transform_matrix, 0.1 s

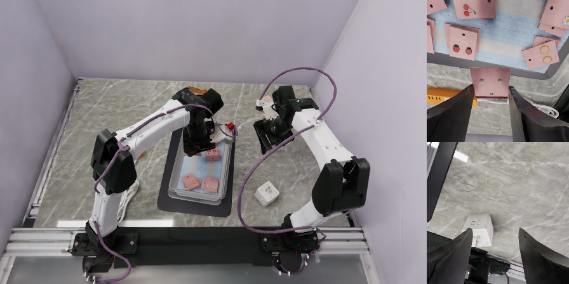R 289 -247 156, 22 16 -96, 42 -91 -5, 57. L 280 26 160, 3 -18 -98, -100 -4 -2, 43. Camera -185 21 933, 53 -7 -84, -4 -100 7
right matrix: 0.881 0.419 0.220 0.289 0.392 -0.906 0.157 -0.247 0.266 -0.052 -0.963 0.156; gripper: 0.057
left matrix: 0.032 -0.999 0.030 0.280 -0.984 -0.037 -0.176 0.026 0.177 -0.024 -0.984 0.160; gripper: 0.043

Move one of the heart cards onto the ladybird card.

right matrix: 0.866 0.430 0.255 0.290 0.413 -0.903 0.118 -0.255 0.281 0.003 -0.960 0.163; gripper: 0.056
left matrix: 0.000 -1.000 0.002 0.280 -0.992 0.000 -0.130 0.025 0.130 -0.002 -0.992 0.108; gripper: 0.038
